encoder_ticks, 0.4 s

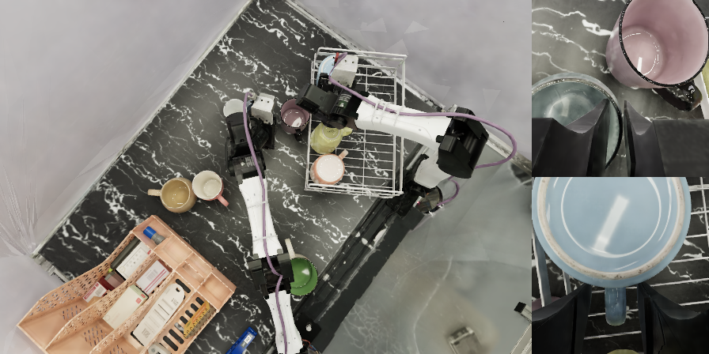R joints 11 98 71 -47 46 67, 360 -336 100, 32 -68 -66, -89 -45 3, 43. L joints -38 152 143 -37 35 12, 436 -161 79, 9 -81 -58, -92 -29 26, 9. Camera 278 68 1057, 9 -10 -99, -78 -62 0
2168,3168,2853,1511,2574,2808,43,1615,3775,3678,1624,2449,2188,9

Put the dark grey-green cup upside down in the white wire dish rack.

2220,3147,2955,1340,2603,2877,43,1629,3763,3792,1488,2469,2098,0
